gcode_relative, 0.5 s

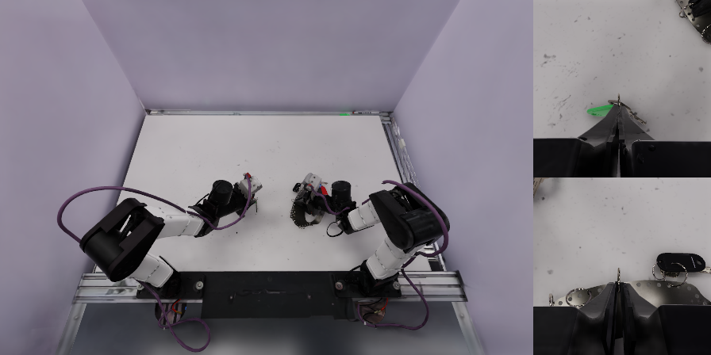R 288 -108 23, 47 80 -38, 86 -52 -3, 2. L 279 53 53, 55 -69 -47, -79 -62 -3, 2. Camera -110 11 854, 52 -1 -86, -1 -100 0

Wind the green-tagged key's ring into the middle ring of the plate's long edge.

T1 G91 G1 X1.6 Y-1.5 Z6.7 A0.1 B0.1 C6.5 S0.0
T2 G91 G1 X19.0 Y-30.1 Z7.0 A-0.4 B0.7 C-16.3 S0.0
